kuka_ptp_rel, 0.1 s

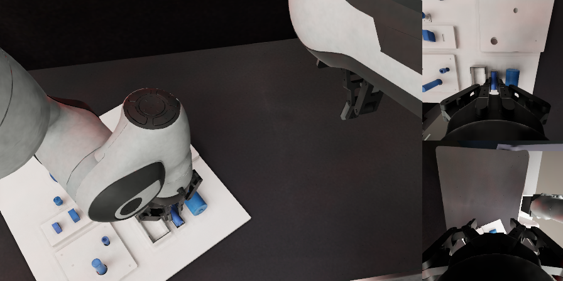R joints 0 -40 0 -152 -1 113 44, 339 -252 316, 2 -1 -100, -100 -3 -2, 85. L joints 11 13 -42 -154 29 161 -128, 321 7 39, 0 1 -100, 42 -91 -1, 13. Camera 1 -6 797, 51 -10 -85, -20 -98 0

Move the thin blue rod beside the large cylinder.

R: GRIP(85.0)
L: PTP_REL {A1 -0.11, A2 -0.25, A3 -0.23, A4 -0.01, A5 -0.23, A6 -0.43, A7 -0.11}
L: GRIP(0.3)
